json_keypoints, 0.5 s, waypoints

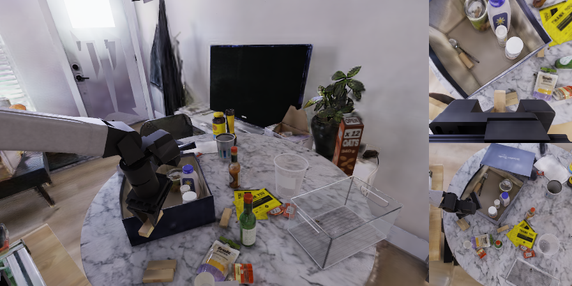R 308 -37 143, 24 19 -95, 37 -93 -10, 22. Camera 131 -427 554, 67 58 -45, 63 -78 -6
{"arm": {"points": [279.4, -60.1, 257.2, 300.2, -17.4, 145.0, 315.8, -56.5, 140.9]}}

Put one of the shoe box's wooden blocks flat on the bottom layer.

{"arm": {"points": [258.5, -91.1, 201.4, 268.6, -55.6, 86.8, 280.6, -71.4, 84.7]}}
